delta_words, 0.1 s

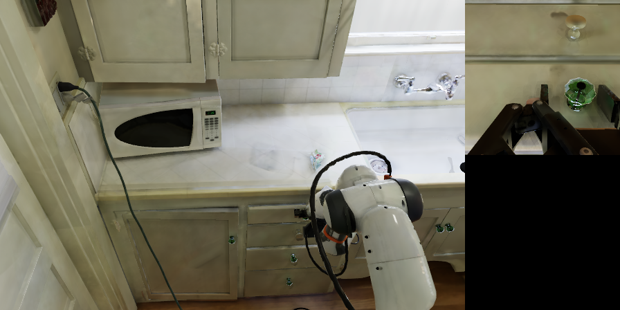R 303 1208 919, -3 87 49, -100 -1 -5, 57. Camera 1064, 0 69 73, 100 0 0

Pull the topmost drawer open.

R left 3 up 1 near 12 tipnear 1 open 1
